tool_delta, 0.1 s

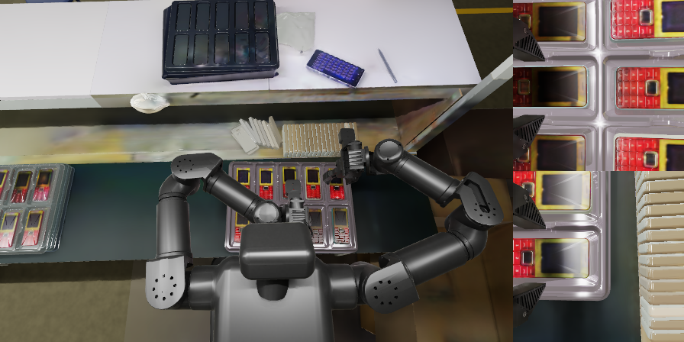R 311 1043 341, 0 100 0, 100 0 -1, 68. L 126 1045 175, 0 100 0, 100 0 -1, 68. Camera 1144, 0 94 35, 100 1 0

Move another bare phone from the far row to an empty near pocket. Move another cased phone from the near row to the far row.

R500501503500499499501 L499500503500500500501
